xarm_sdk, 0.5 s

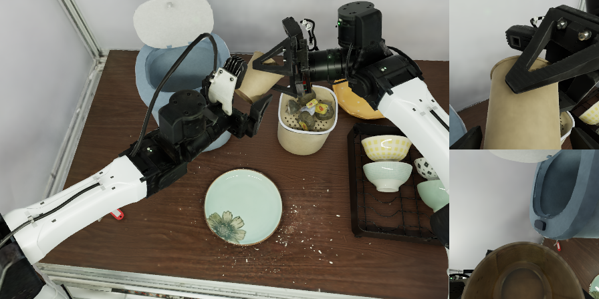R 442 -13 327, 3 98 -21, 21 -22 -95, 73. L 411 11 317, 77 -61 -17, -62 -78 0, 80. Camera -2 7 862, 46 8 -89, 4 -100 -7
right.set_servo_cartesian([442.4, -12.8, 327.4, -102.7, -12.4, 0.8])
right.set_gripper_position(656)
left.set_servo_cartesian([411.3, 11.1, 317.3, 179.8, -80.5, -38.3])
left.set_gripper_position(722)

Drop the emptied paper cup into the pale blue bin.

right.set_servo_cartesian([442.6, -13.0, 327.5, -102.7, -12.4, 0.7])
right.set_gripper_position(651)
left.set_servo_cartesian([412.8, 12.6, 317.5, 179.9, -80.5, -38.2])
left.set_gripper_position(510)
